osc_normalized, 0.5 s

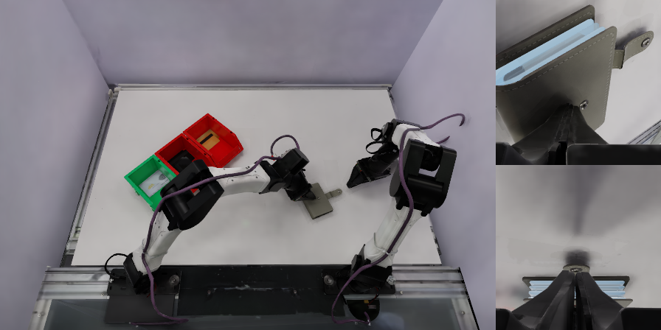R 300 -332 34, -12 26 -96, -93 -37 1, 0. L 261 -196 33, 23 -61 -76, 27 -71 65, 0. Camera -166 12 948, 51 0 -86, 0 -100 0

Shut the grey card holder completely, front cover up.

[0.003, 0.004, 0.000, -0.001, 0.007, 0.000, 1.00, 0.003, 0.001, -0.001, 0.000, 0.000, 0.000, 1.00]
